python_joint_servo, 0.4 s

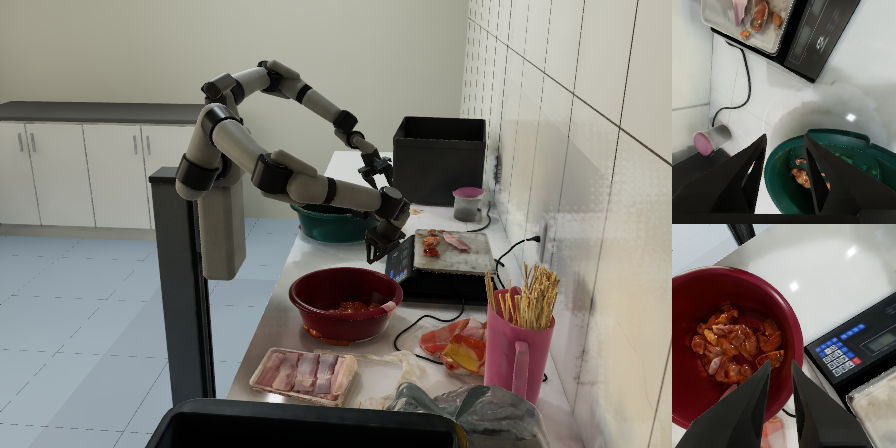R joints -65 40 -67 -76 7 -34 -87, 419 -112 153, -38 22 -90, 54 84 -2, 25. L joints -98 68 -104 -99 37 28 -29, 428 331 209, 39 -1 -92, -85 -38 -36, 44. Camera 497 -1749 847, -10 93 -34, 99 11 0
right.servo_j([-1.139, 0.700, -1.161, -1.333, 0.125, -0.595, -1.527])
right.gripper.move(0.025)
left.servo_j([-1.717, 1.180, -1.816, -1.734, 0.647, 0.483, -0.508])
left.gripper.move(0.044)

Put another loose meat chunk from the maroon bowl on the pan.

right.servo_j([-1.142, 0.832, -1.191, -1.387, 0.125, -0.842, -1.572])
right.gripper.move(0.026)
left.gripper.move(0.045)
